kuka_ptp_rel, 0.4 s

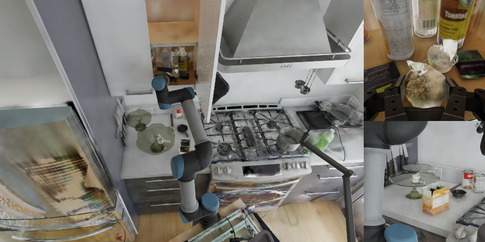R joints -188 -76 52 -123 -117 17, 696 -76 587, 67 -55 -49, -63 -77 0, 47. Camera -434 442 1503, 59 -32 -74, -48 -88 0

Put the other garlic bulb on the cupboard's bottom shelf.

PTP_REL {A1 0.05, A2 -0.08, A3 0.20, A4 -0.30, A5 -0.20, A6 -0.30}
GRIP(63.2)
